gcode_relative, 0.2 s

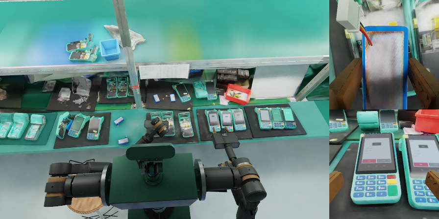R 357 -422 85, 93 1 -36, 1 -100 0, 72. L 399 -19 65, 34 -3 -94, -11 -99 -1, 36. Camera -166 -34 1179, 53 -3 -85, -5 -100 0

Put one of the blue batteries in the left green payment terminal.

T1 G91 G1 X0.0 Y0.0 Z0.0 A0.0 B0.0 C0.0 S71.8
T2 G91 G1 X1.0 Y-0.4 Z-1.8 A-0.1 B0.0 C0.1 S25.0
